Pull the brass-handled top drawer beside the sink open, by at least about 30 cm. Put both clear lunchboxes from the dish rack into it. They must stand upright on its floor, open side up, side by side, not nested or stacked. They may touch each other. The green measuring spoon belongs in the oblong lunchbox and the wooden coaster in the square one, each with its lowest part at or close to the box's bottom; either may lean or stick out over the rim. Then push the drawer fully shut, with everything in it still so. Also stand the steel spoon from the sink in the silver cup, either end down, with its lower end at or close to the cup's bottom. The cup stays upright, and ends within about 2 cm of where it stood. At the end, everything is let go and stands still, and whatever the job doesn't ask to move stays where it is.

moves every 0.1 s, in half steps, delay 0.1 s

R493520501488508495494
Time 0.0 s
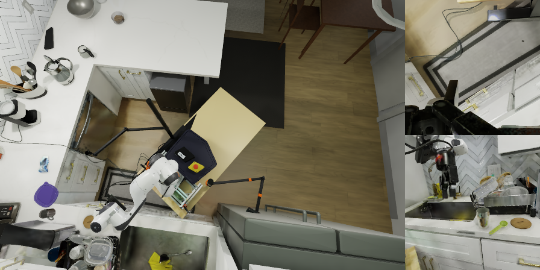C574 R346896236496594534571526434087e440818290

R486540502475516490494
R479560503463524485488
R476570503456530483493
R476572503454530481488
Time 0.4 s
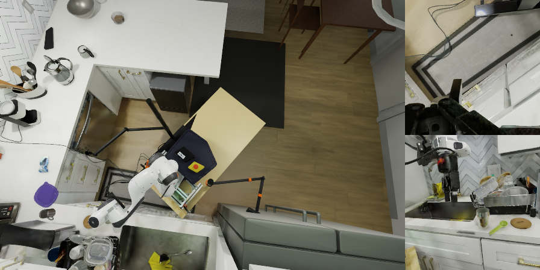C574 R344901236502597524567517427078e438818291

R474568501454528481493
R476566500454528481488
R475566498453528483494
R473566497453528483488
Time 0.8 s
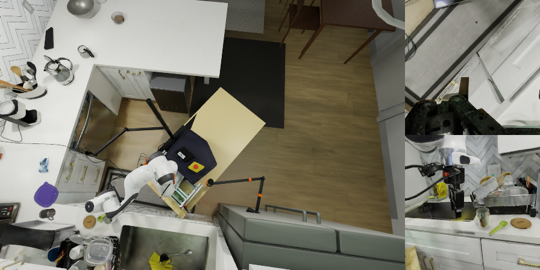C574 R340912237514599499553491416063e434817292

R473566500453528483494
R472564498454528484488
R470564499454528484494
R465566499456528486489
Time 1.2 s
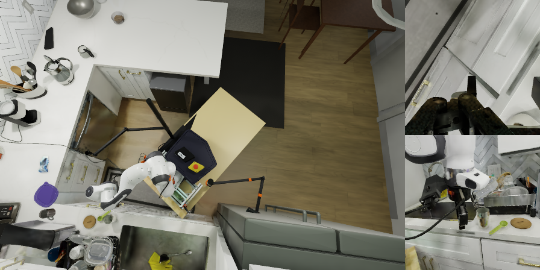C574 R337921238520595477541470414054e429817292

R460568497454528487494
R451570495455528488490
R444572493457528490495
R432574493459528493493
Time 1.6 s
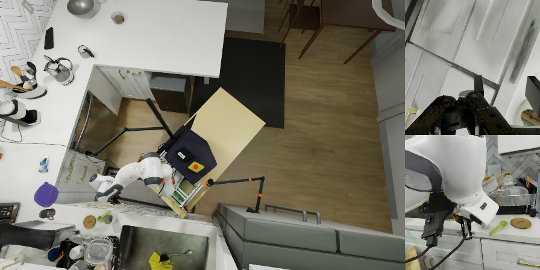C574 R332930238522585452525448419043e420816289

R422576493462528496500
R432556495475520498500
R425554496477518501500
R420550490474518501500
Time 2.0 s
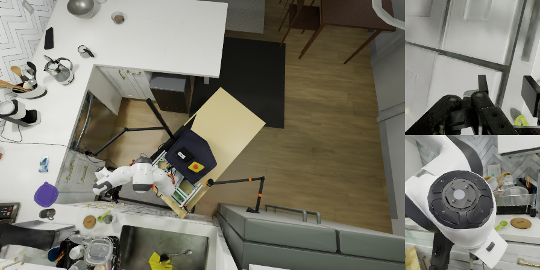C574 R325941238516574434512432427038e406816280

R427542489474516501500
R419550496474516501500
R414554498474518504500
R413552501473518505500
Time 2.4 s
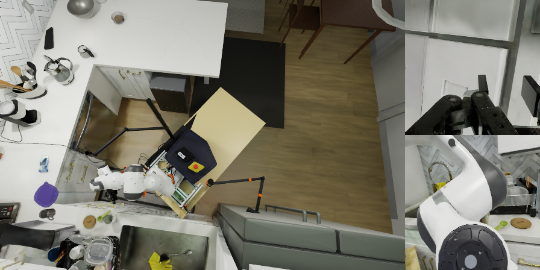C574 R316947236510564424505423436038e393820269

R409558502474518507495
R405558501473520508495
R401558496471520507500
R401558496471520507500
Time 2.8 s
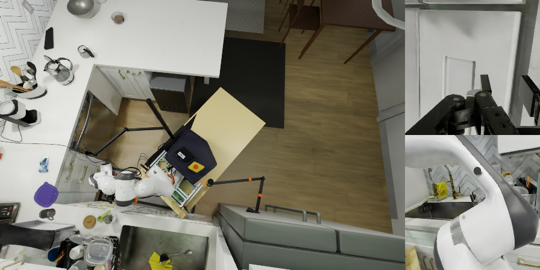C574 R305955236500554416500416446033e377829260

R398558496471520509500
R398558496471522509500
R421542497478516508500
R422540499478516508500
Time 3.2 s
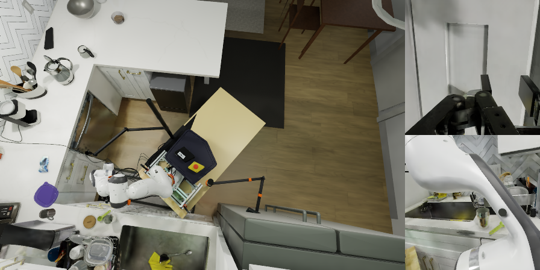C574 R293964235490543410496410457033e364841258

R415536497475518511500
R405538495471520512500
R425530499477516510500
R424538498477516510500
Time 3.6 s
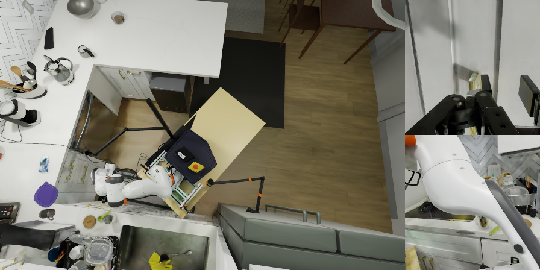C574 R284971234481533408495406467033e355851259

R418538494477518510500
R413538491475518511500
R428530494479514510500
R443522483485510508500
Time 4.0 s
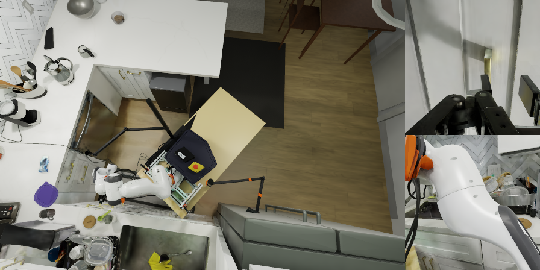C574 R274977233473524407495403476033e349861261

R454510474490506506500
R458500467492506507500
R462496469492506507500
R466498476494506505500
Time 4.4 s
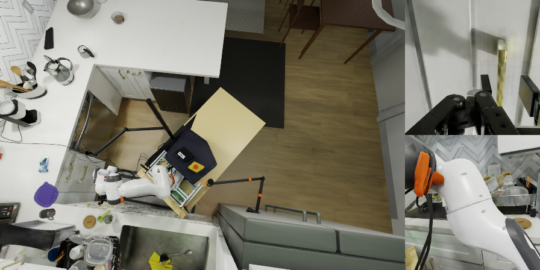C574 R270980229471520406496402481033e346867261

R469502482498506504500
R471504485498506504500
R471504485498506504500
R473504484497506503500
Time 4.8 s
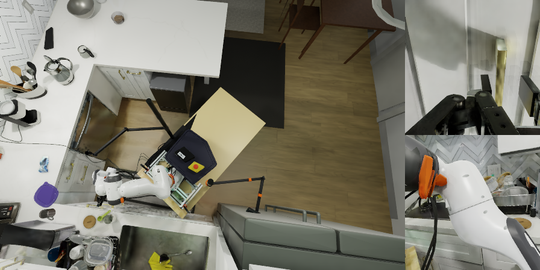C574 R268980225471518406497402482033e346868261

R473506484498506501500
R475504490498506501500
R476502494500506503500
R479500497500506503500
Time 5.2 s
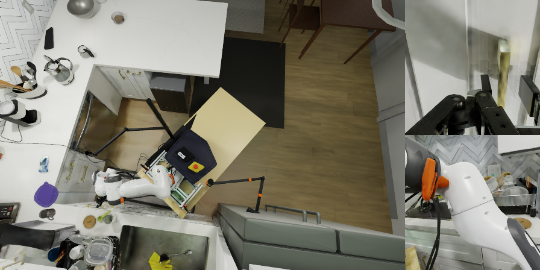C574 R267981223470517406497402483033e346869260

R480500499498506501500
R480500499
R480500499
R483500499
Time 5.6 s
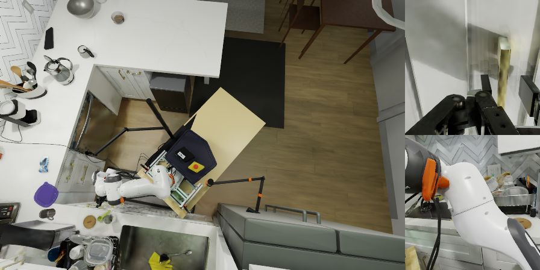C574 R266981223469517406498402483033e346869260

R489502499
R494502500
hold
hold
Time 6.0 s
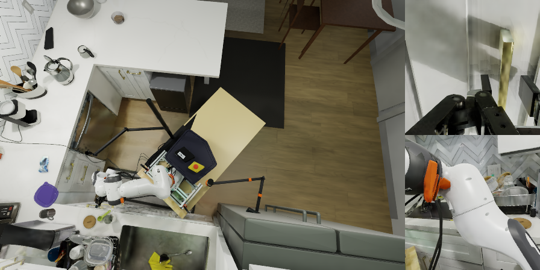C574 R265981223468517407498401483033e346869260

hold
hold
hold
R501498502500500500466
R501498502500500500466
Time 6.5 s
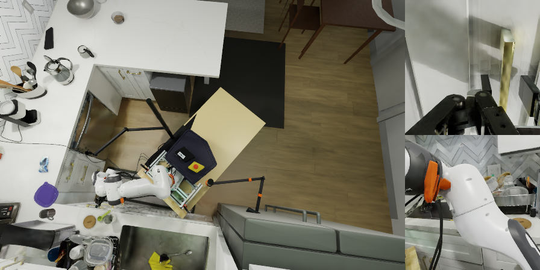C574 R265981223468517407497401483033e346870260

R501498502500500500468
R501498502500500500484
R500494500500500500491
R500494500500500500491
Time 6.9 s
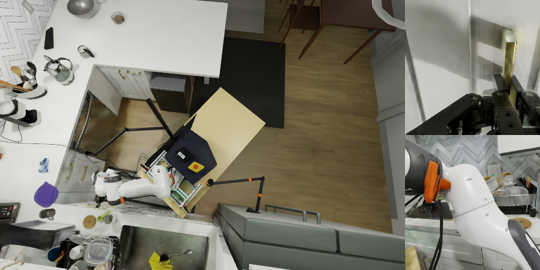C574 R265982223468517407497402483009e345870260

R500494500500500500491
R500494500
R500494500
R500494500
R500494500
R504498520
R506502540
R508502570500506503491
R512502599500514503491
R513502616501518504491
R515502633502524506491
R516502640505526506491
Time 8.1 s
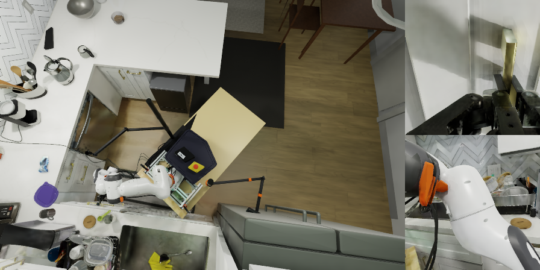C574 R265982230464515408497401485009e345870263

R515502633507528505491
R515502630507530505491
R515502627507532505491
R513502619507530505491
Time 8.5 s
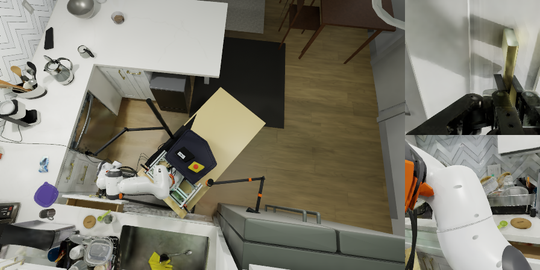C574 R267982246455514412498401485009e345869270

R513502619507530505491
R514502620507530505491
R515502617507530505491
R514502620507532505491
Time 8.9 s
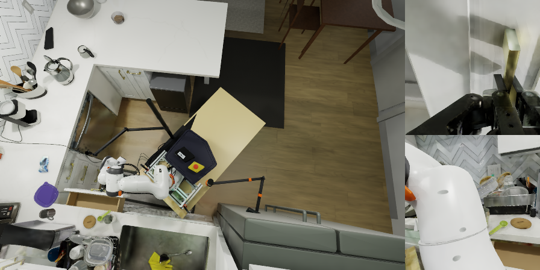C574 R268982260446513417498401486009e345868275

R516502624507532505491
R516502619507532505491
R516502622507532505491
R517502623507532505491
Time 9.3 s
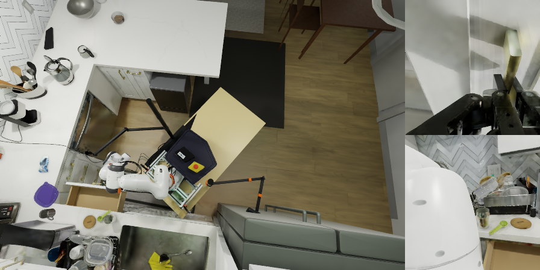C574 R269982273436512424498401486009e345867281

R516502616507530505491
R516502619508530506491
R518502617508530506491
R515502612507528505491
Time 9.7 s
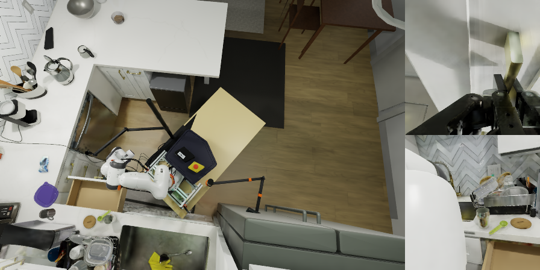C574 R271981287428512432497401486009e346867286

R514502589507522505491
R512502577507520505491
R513502566507518505491
R512502559504516505491
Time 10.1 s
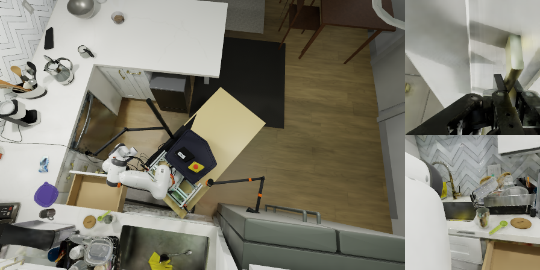C574 R272981299422512439497401485009e347867291

R510502555504514505491
R509502550504514505491
R510502547505512503491
R510502547505512503491
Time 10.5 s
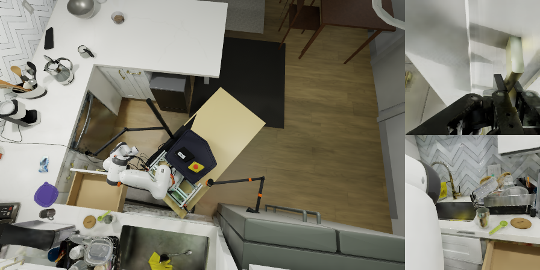C574 R272981303419511442497401485009e347867293

R510502545505512503491
R510502545505512503491
R510502542505512503491
R509502537505510503491
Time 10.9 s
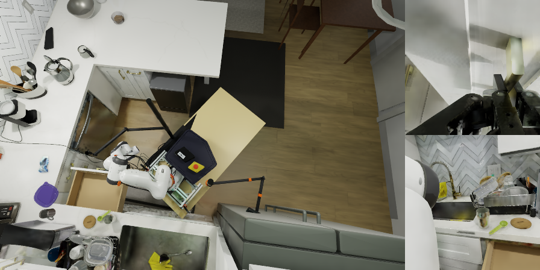C574 R273981306418511444497401485009e347867294

R509502532505510503491
R508502527505508503491
R508502525505508503491
R507502523505506503491
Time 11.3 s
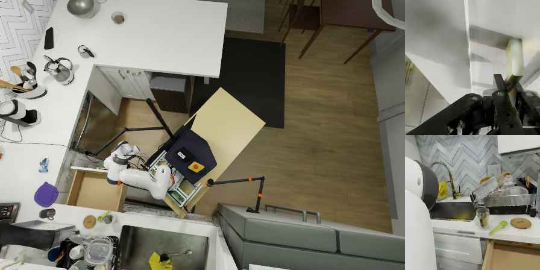C574 R273981308417511445497401485009e347867294

R507502523505506503491
R507502523505506503491
R507502523505506503491
R523500538505506503514
R537496555505508503514
R545472573504516507525
R547448578502522511516
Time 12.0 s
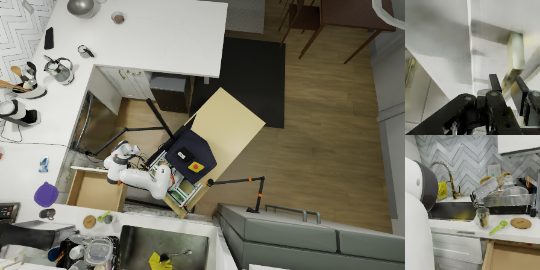C574 R274981313416512447496401484023e348867296

R536408569502534517510
R524374558500544521500
R516346549501550523500
R516330542500552524500
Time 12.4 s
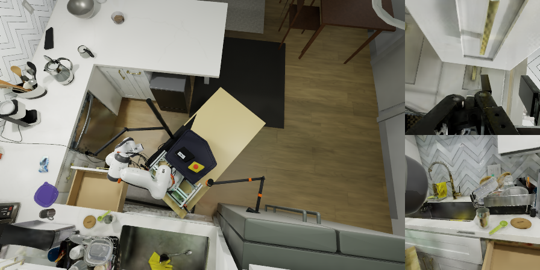C574 R276973325408506461500401485034e351863298

R521330530499548520500
R526340520499546514500
R534352497498534507500
R540358476497524500500
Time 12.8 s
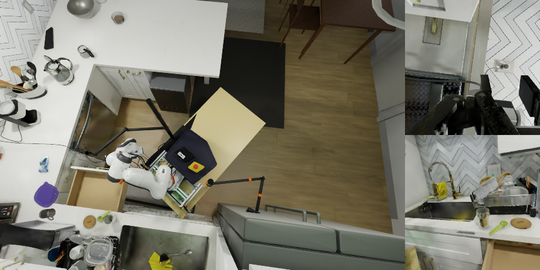C574 R275951333402495483507401486034e360847296

R548368442495510491500
R554372419494500484500
R563378387492484478500
R558408402493482482500
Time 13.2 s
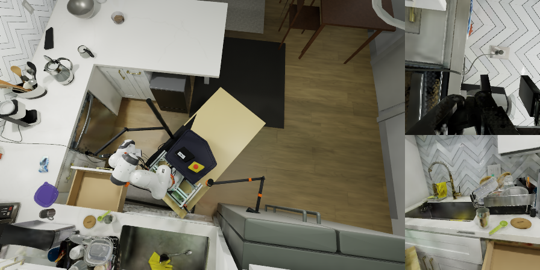C574 R277935328401499490502401488034e376830291

R565408392493474480500
R569414381492468475500
R572410363489462470500
R560424392493472480500
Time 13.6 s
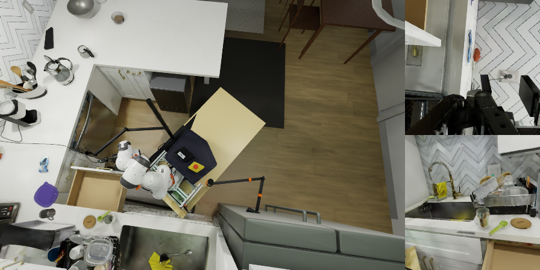C574 R283923315403511477490401492034e398819286

R560420386496472483500
R565424374497466479500
R561436370500464476500
R557434376503466479500
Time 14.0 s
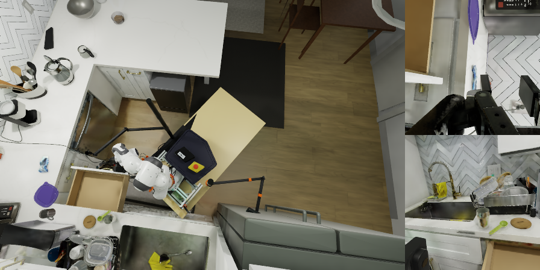C574 R288913300409521463479402495034e419815283

R552438386505470482500
R547460417505478488500
R545468418506478489500
R545472415509474486500
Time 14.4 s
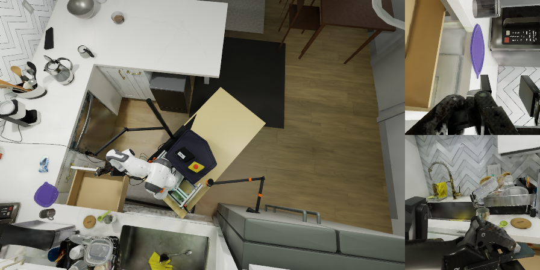C574 R292904286417529453471405492034e433816280

R545470402511472485500
R542464397515470484500
R541462395517470486500
R541462398518470487500
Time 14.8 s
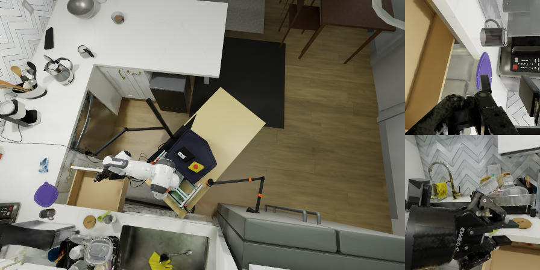C574 R296900274426538444465408484034e440817279

R538466401521472487500
R534468402522472489500
R528470404525472489500
R523472405526472490500
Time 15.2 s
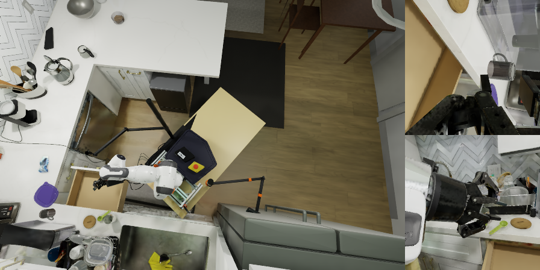C574 R300895259438547438461412472034e445818277

R521476405527470492500
R520478408527470492500
R519478406529470491500
R519478406529470491500
